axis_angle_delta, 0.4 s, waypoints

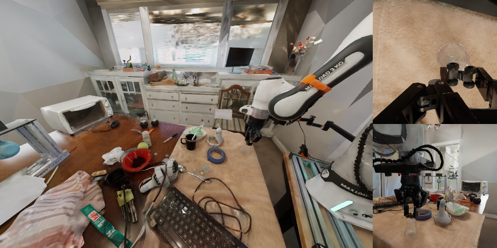R 338 -85 100, 0 -1 -100, -48 88 0, 34. Camera 386 523 518, 45 -73 -52, -85 -53 0

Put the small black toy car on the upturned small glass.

position: 0.5 -0.1 0.1; rotation: 0.77 -0.16 0.62 0.5; gripper: 0.0
